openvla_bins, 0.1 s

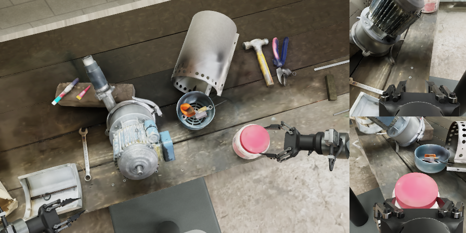R 299 83 972, -75 2 66, 19 -95 25, 88. L -296 277 889, 61 -17 77, 48 86 -19, 40. Camera 1073, 0 -26 -97

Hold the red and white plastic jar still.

128 128 128 128 128 128 255 140 126 138 132 135 124 115
